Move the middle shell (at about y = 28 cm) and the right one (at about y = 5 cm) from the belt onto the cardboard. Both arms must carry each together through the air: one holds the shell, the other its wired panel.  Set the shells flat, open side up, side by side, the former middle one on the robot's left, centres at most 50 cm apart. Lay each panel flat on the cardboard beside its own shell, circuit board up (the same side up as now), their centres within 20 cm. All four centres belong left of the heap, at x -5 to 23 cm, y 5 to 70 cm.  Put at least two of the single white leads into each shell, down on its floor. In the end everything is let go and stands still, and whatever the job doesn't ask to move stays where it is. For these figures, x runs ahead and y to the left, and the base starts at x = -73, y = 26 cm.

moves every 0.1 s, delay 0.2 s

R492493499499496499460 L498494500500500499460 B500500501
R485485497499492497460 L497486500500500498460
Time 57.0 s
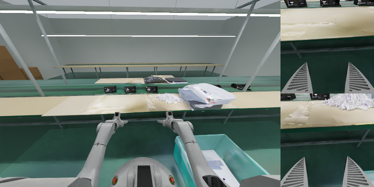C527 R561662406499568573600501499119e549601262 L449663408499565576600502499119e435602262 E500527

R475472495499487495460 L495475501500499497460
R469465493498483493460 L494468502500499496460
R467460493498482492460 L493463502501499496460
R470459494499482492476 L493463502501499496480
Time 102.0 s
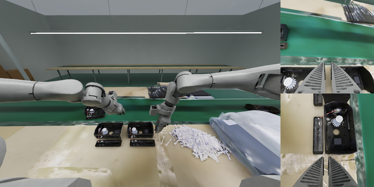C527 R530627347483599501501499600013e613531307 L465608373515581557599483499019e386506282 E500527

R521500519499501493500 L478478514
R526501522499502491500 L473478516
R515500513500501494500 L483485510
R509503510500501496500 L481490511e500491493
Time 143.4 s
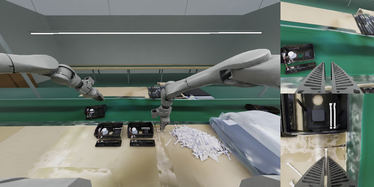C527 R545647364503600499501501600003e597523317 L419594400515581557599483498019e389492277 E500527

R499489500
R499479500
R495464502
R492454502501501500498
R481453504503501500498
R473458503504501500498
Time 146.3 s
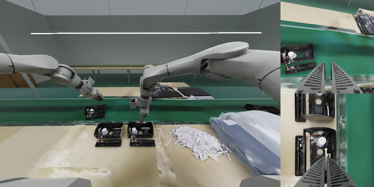C527 R501624365493599507499493600003e575519325 L419594400515581557599483498019e389492277 E500527

R462502498501499502498e472501502
R461500501502499503498
R459500501502499504498
R460501498501499503498
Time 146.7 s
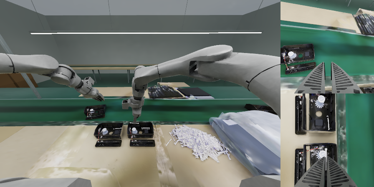C527 R487625364490599509500491600003e565521326 L419594400515581557599483498019e389492277 E500527

R459501498501499503498
R459501498501499503498
R460502498501499503498
R461505499501499503498
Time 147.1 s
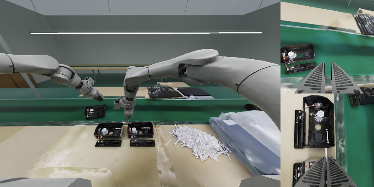C527 R472625365486598511499489599003e555524325 L419594400515581557599483498019e389492277 E500527

R463509500502499503498
R470519500
R477525502
R487520501
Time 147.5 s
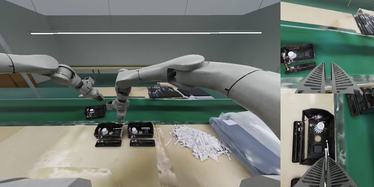C527 R459627365483598512500487599003e545528323 L419594400515581557599483498019e389492277 E500527

R491517500
R494518502
R494518501
R494514501
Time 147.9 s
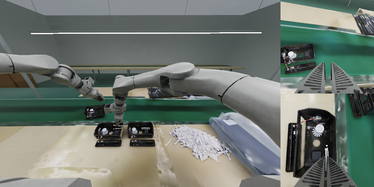C527 R455635366482598513500487599003e539534321 L419594400515581557599483498019e389492277 E500527

R495511501
R495509501
R496508500
R496506500
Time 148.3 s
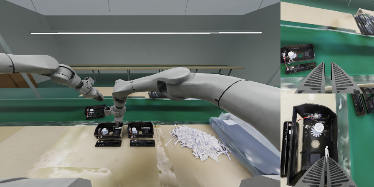C527 R453640366482598513500487599003e537538320 L419594400515581557599483498019e389492277 E500527

R497506501
R497506501e501510498
R497506501e501511498
R500506499
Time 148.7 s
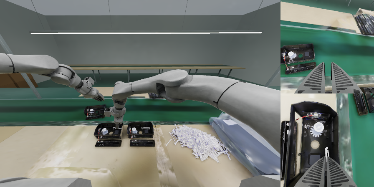C527 R452642367482598513499487599003e536540319 L419594400515581557599483498019e389492277 E500527

R501503500
hold
hold
hold
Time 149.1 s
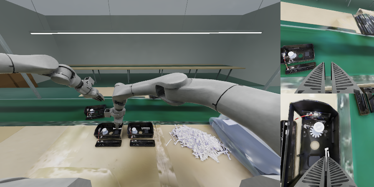C527 R452644367482598513499487599003e536542318 L419594400515581557599483498019e389492277 E500527

R499500501500500501514
R499500501500500501513
R500500501500500500511
hold
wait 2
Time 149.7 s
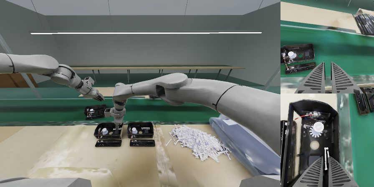C527 R452644367482598512499487599014e536542318 L419594400515581557599483498019e389492277 E500527

R502490499
R504480498
R509463497
R512452496
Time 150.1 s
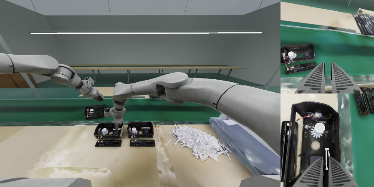C527 R452642366481598512498487599014e537540319 L419594400515581557599483498019e389492277 E500527

R514447497
R515447498
R511467501
R506487502
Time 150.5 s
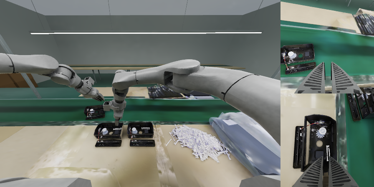C527 R455625363481598512498488599014e542531322 L419594400515581557599483498019e389492277 E500527

R502498499
hold
hold
hold
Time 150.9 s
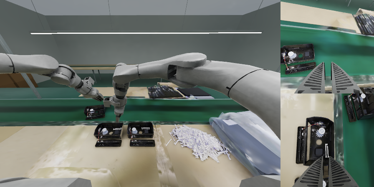C527 R457619363482597513499487599014e545526323 L419594400515581557599483498019e389492277 E500527

hold
hold
hold
hold
hold
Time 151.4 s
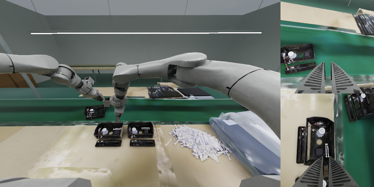C527 R457619363482598512499487599014e545526323 L419594400515581557599483498019e389492277 E500527

hold
hold
hold
hold
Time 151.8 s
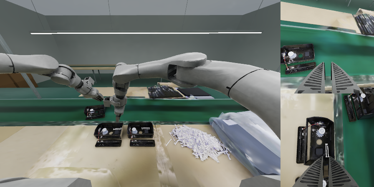C527 R457619363482598512499487599014e545526323 L419594400515581557599483498019e389492277 E500527

hold
hold
hold
hold
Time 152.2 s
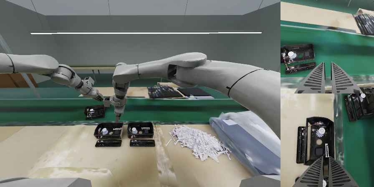C527 R457619363482598512499487599014e545526323 L419594400515581557599483498019e389492277 E500527

done
